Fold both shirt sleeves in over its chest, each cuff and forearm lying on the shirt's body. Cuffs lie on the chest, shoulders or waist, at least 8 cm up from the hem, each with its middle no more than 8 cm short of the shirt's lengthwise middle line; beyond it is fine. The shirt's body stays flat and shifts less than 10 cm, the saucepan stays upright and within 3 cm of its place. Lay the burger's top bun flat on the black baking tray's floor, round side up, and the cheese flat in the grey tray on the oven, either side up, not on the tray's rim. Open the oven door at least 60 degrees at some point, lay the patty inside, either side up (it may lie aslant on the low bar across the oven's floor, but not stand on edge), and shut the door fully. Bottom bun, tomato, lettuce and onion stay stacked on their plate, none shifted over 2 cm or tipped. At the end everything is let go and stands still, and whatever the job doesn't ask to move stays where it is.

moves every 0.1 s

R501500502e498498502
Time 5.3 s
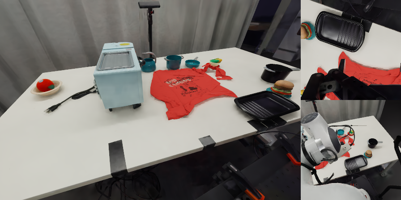C538 R592517329519597513419523446089e620446208

R502500507499501501500e494494507
R505500516498503501500e487487516
R509499527497506502500e478479528
R514499540495508504500e471471543
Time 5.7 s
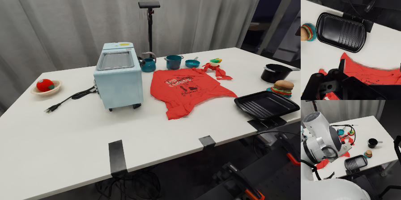C538 R594518332520597511417523449089e617443211

R519502552494510505500e466465559
R525507563492511507500e464463575
R534514571491512507500e466465589
R543522577491513508500e472469602
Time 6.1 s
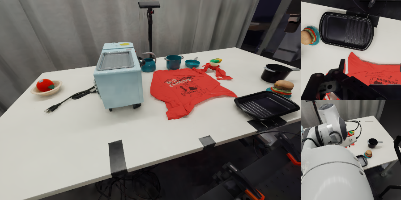C538 R603520346516599504410516459089e608435227

R553530581491514508500e481477611
R563539581492515509500e492487616
R573548578493516509500e503498618
R581556572494516509500e515508615
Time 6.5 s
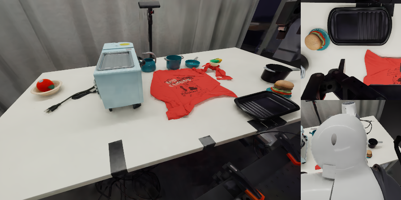C538 R622532366508600495404506473089e604431255

R586562564495516509500e525518609
R588565554496516508500e532527600
R587566545497515507500e537533589
R581564536498513506500e541537576
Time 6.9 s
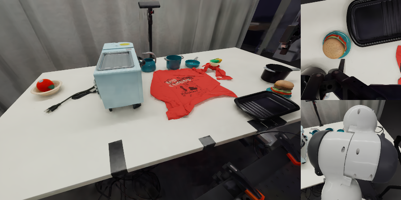C538 R649552378500599489400499491089e612436282

R572560528499511506500e541537563
R560552522500509505500e537535549
R546540518500507505500e530530537
R530526516501504503500e521522525
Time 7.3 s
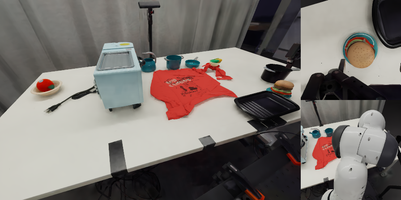C538 R667569380495599486400495502089e622445296

R515511515502502502500e513513514
R505502514
R500496512503500502500
R500495510
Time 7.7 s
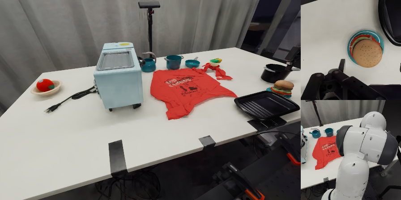C538 R670571382494599486400494502089e624448299

R501496508
R501497507
R501498505
R501499504
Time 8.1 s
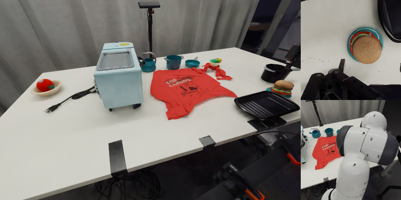C538 R670570384493599488400493503089e624448299

R501500502
hold
hold
hold
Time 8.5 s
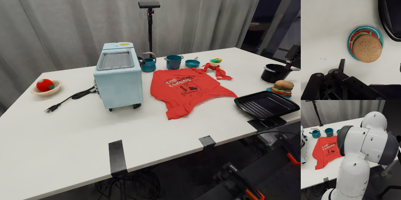C538 R670571384493599489400493503089e625448299

hold
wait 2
R497514500
R495526500
R495527500
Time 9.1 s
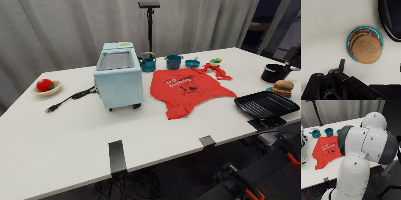C538 R669574384492599488400492502089e625449300

R496530499
R497528498
R498525497
R498517497
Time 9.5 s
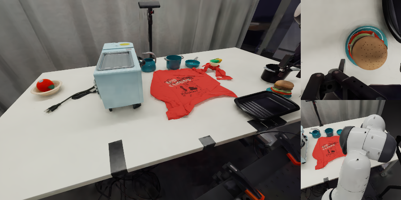C538 R669582384492599487400492502089e627452303

R497514496
R497511496
R497511495
R497511495
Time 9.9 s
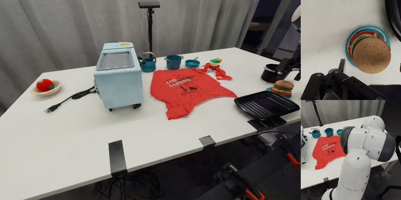C538 R669585384492599487400492503089e627454305

R497511495
R496511495
R496511495
R497508496
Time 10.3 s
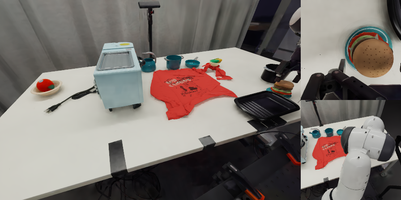C538 R668588384492599487400492503089e628455306

R497505496
R498503496
R498501496
R498501496
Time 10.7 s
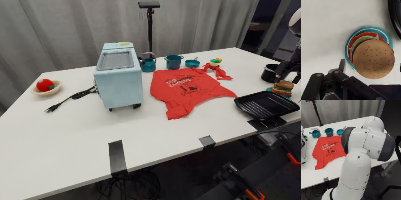C538 R668589384492599488400492503089e628455306

R498501496
R497500496
R497499496
R498497497
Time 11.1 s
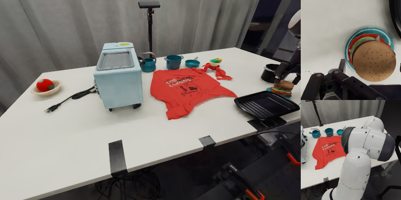C538 R668590383492599488400493503089e628455306

R498496498
R498495499
R499496499
R499498500
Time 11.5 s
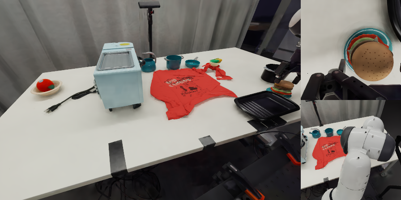C538 R668589383492599489400493502089e627454305

hold
hold
hold
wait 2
R501501500499500500463
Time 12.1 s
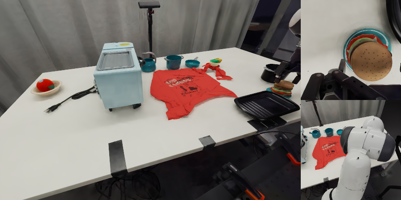C538 R668589383492599489400493502087e627454305

R501501500499500500463
R501501500499500500466
R501501500499500500476
R501501500499500500486
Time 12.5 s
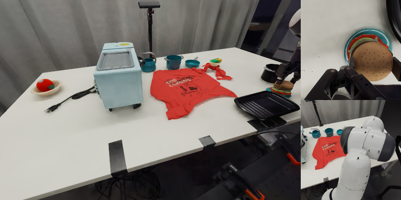C538 R668589383492599489400493502062e627454305

R501501500499500500490
R501501500499500500490
R501501500499500500490
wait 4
R500484500
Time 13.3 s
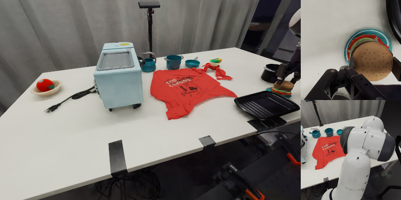C538 R668589383492599488400493502062e627453305

R499466499
R488464490502500498490
R477466479504500497490
R471474472505500496490
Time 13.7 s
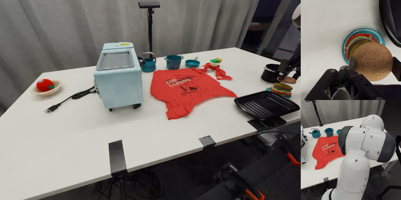C538 R665582382492599488400492501062e625450302

R465484463506501496490
R463492460507501495490
R463495458507501495490
R461497458508501494490
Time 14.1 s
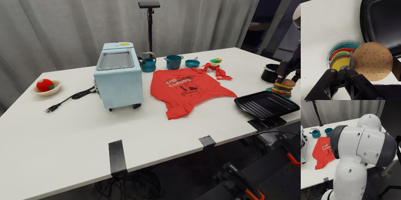C538 R656582373494600492400494501062e619443294

R462497459508502494490
R464496461508501494490
R473494469507501495490
R479498475506501496490
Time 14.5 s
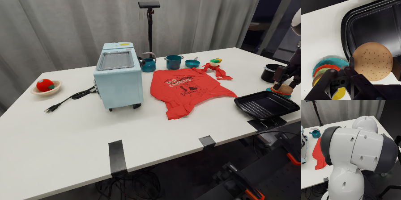C538 R646583364497600496400497502062e615439287

R484502480505501496490
R487506484504501496490
R488506487504500497490
R489505489504500497490
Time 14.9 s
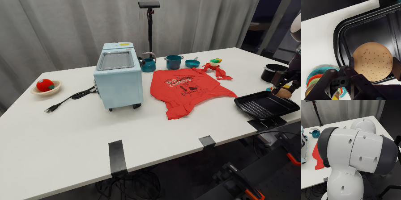C538 R643586360497600497400498502062e614438286

R491503491504500497490
R492502493503500497490
R492502493503500497490
R493503494503501497490
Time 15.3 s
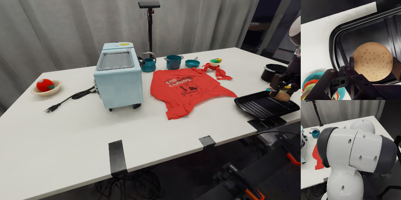C538 R641588358498600497400498502062e614438286

R493503495503501497490
R495501496503500498490
R496500498503500498490
R498499499504500498490
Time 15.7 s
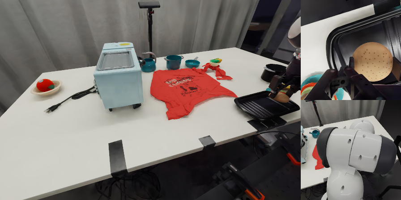C538 R640589357498600497400498502062e614438286

R498498499504500498490
R498499499504500498490
R498498499503500498490
R498498498502500498490
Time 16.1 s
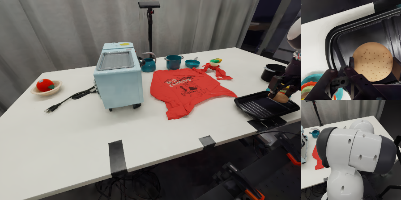C538 R640590358499600499400499502062e614438286

R500497498
R501496498
R501495498
R501496499
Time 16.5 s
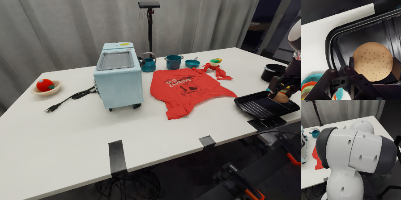C538 R640589357500600500400500502062e613438285

R500497499
hold
hold
hold
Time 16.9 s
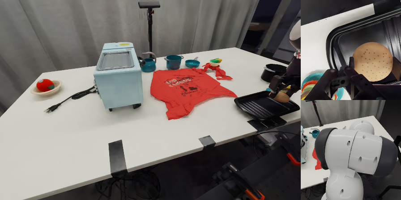C538 R640588357500600500400500502062e613437285

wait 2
R500510500
R500517500
R500523501
R501525502
R501524503
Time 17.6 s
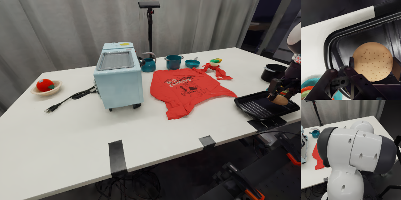C538 R639592356500600499400500502062e614438287

R502521504
R502519505
R502517506
R502517507
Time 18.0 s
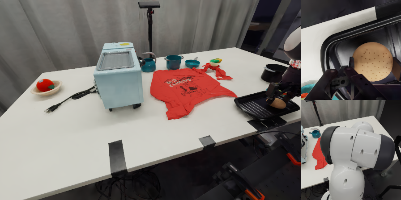C538 R639596355500600499400500502062e615440290

R502517507
R503514507
R503511508
R503509508
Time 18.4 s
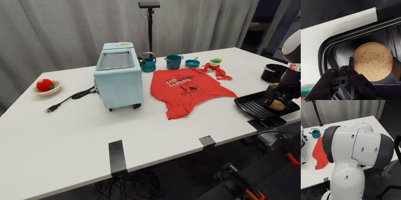C538 R639598355500600499400500501062e616441292

R504507509
R504507509
R504507508
R503507507
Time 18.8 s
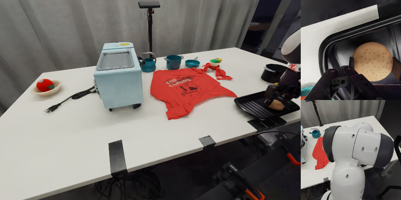C538 R639599356500600500400500502062e616442293

R502506505
R501503503
hold
hold
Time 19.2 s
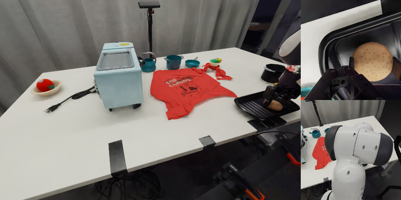C538 R640600357500600500400500502062e617443295

R499498499
R499498499
R499498499
R499498499
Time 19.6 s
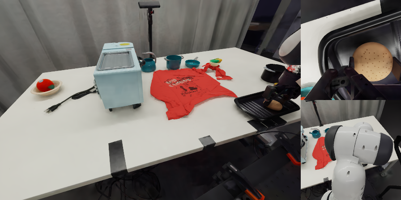C538 R640600357500600500400500502062e617443295

R499498499
R499498499
R500498498
R500498498
R500498498
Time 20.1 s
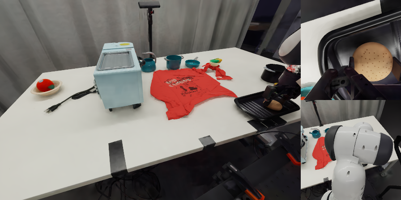C538 R640600357500600500400500502062e617443295

R500498498
R500498498
R500499498
R499499498
R499499498
R499499498
R499500498500500500517
R500500498500500500517
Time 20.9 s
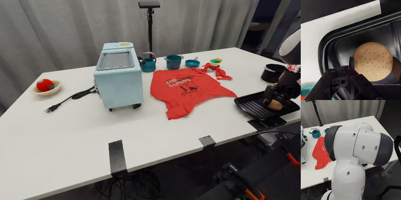C538 R640600357500600500400500502062e616443294

R500500499500500500517
R500500500500500500509
hold
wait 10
R501479501
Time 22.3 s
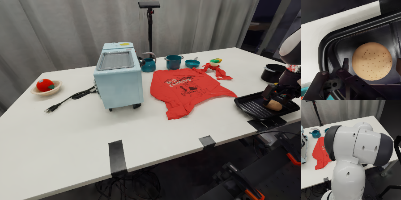C538 R640600357500600500400500502079e616442293

R501458501
R513448511498501501500
R524444520497502502500
R533457528496503502500
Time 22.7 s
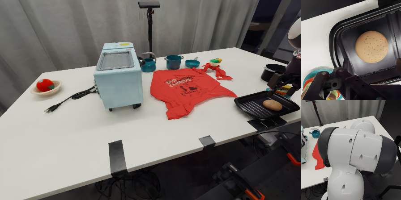C538 R642589360499600500400499502079e614438287

R538473532495503503500
R537487533494503503500
R537496534493502503500
R537501536493502503500
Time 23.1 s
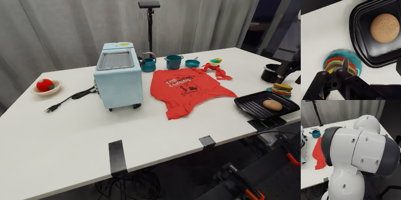C538 R653578369497600497400497505079e617439287

R536504536493502503500
R528507529494502502500
R525507526495502502500
R521506522495502502500
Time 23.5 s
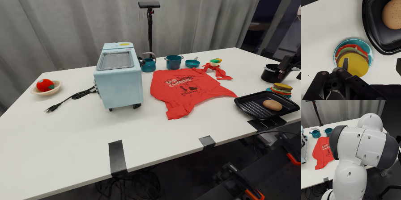C538 R660577376495600494400496507079e620443293

R520505520495501502500
R519504518496501502500
R517504516496501502500
R515505513496501501500
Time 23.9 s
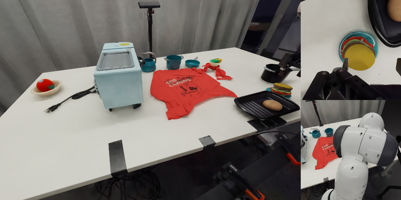C538 R664576381494599492400495508079e622446297

R514506512496501501500
R513506511496501501500
R513506510496501501500
R513506509497501501500
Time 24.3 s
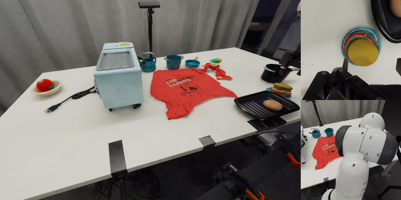C538 R666576383494599491401494508079e623447299

R511506507497501501500
R508507505497501501500
R507507504
R506507503
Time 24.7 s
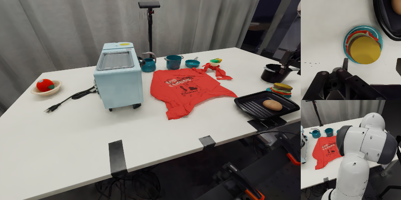C538 R667576384493599490401494509079e624448300

R505507503
R505506502
R505506502
R504504502
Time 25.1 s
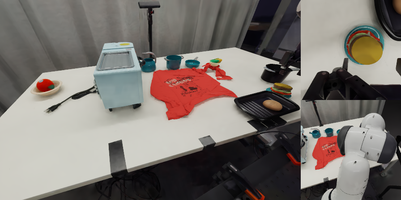C538 R668577384492599489401493509079e625450301

R502503502
R501500501
hold
R499498499
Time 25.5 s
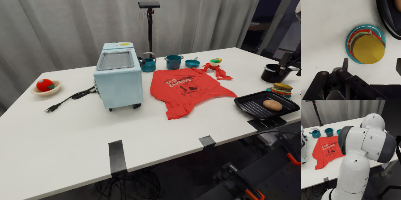C538 R668578385492599488401493509079e625451302

R499498498
R499499498
R499499498
R499499498
R499499498
R499499498
R499499498
R499499498
R499499498
R499499498
R499499498
R499499498
R499499498
R498510497
R497519496
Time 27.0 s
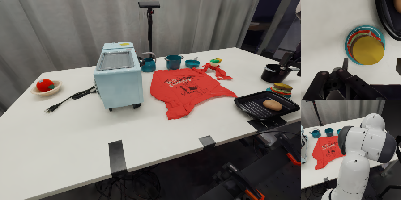C538 R668578384492599487401493510079e625451302

R497525496
R498526500
R499526503
R500524506
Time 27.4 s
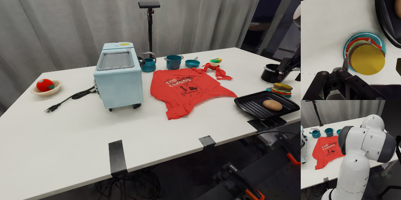C538 R667583381492599486401493510079e625451302

R501522507
R502520508
R502519508
R502519508
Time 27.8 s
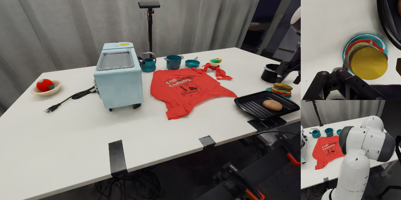C538 R666587380492599486401493510079e626452304

R501519508
R501516509
R501513509
R502511510
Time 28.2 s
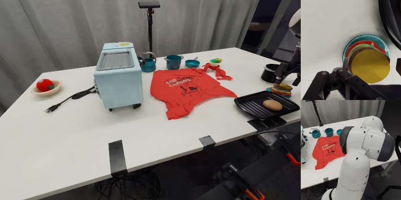C538 R666589380492599486401493510079e626453305

R502509510
R502509510
R502509510
R501508508
